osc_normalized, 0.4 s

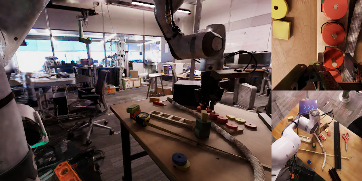R 687 -69 45, -1 0 -100, -89 45 0, 35. Camera 69 -308 265, 62 75 -22, 77 -64 -3

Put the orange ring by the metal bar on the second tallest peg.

[-0.023, 0.002, -0.024, 0.001, 0.015, -0.009, -0.37]
